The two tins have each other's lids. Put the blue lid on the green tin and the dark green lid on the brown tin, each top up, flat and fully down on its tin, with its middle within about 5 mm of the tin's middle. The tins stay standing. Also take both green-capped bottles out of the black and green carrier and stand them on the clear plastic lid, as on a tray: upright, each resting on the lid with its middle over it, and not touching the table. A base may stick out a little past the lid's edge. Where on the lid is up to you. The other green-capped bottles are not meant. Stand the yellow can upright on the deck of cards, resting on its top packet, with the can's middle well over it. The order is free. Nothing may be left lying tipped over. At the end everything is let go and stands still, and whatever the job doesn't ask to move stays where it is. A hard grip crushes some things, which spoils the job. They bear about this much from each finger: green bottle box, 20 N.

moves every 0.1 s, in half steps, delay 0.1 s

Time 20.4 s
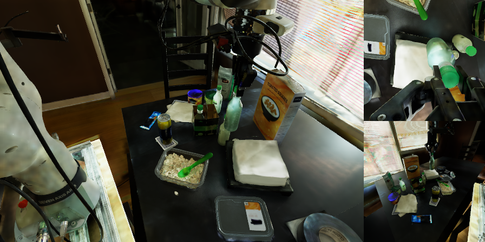C541 R544576363500600497493503600025e439475321

R539520354506494500490
R541520357506492500490
R542520361506492500490
R541526374506494498490
R542532387506494498490
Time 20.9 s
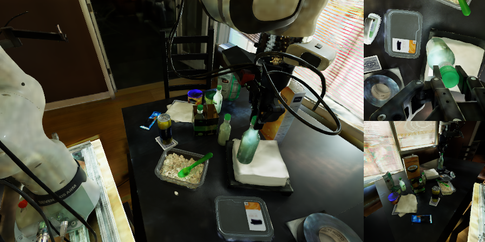C541 R550581332499600497493502600025e439474316

R543548406506494498490
R543560419506494498490
R544572436504494499490
R542578447504494499490
R539580463504494499490
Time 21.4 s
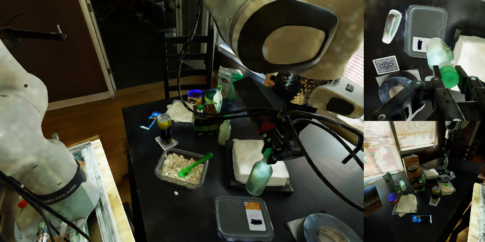C541 R553591315500600498493502600025e444476315

R537578473504494499490
R533574481504494499490
R531570486504496499490
R528564489
R526562494504496499490
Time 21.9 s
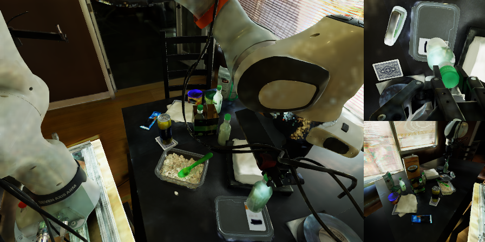C541 R555605311499600499492501600025e452479316

R525554497504496499490
R522548500503494497490
R522538500503494497490
R520530503503496497490
R519524503506496498490
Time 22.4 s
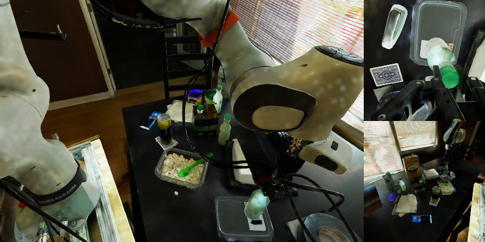C541 R555613310499600498492502600025e457482318

R519520505506496498490
R519514505506496498490
R521510505506496498490
R521506505504494499490
R521506505503494497490
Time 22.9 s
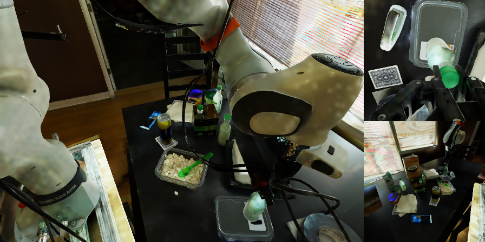C541 R555615310499600498492502600025e458482318

R521506505503494497490
R521506505503496497490
R519506503
R515504500
R513500499
R509500501
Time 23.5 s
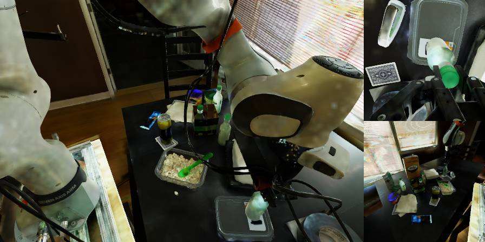C541 R557616310500600500491500600025e459483318

R504498500
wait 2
R496498501
R496500501
R496500501
R496500501
R496500501
R496500501
R496500501
R496508501
R496518501
R496522501
